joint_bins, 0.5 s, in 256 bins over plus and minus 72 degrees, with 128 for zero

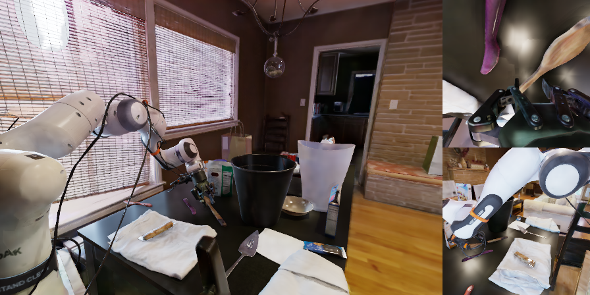R joints 32 60 -15 -73 -19 117 123, 682 141 25, -1 -53 -85, 100 1 -2, 49. Camera 12 -601 533, 70 68 -22, 70 -71 1

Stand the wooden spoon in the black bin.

128 129 128 129 128 128 128 143
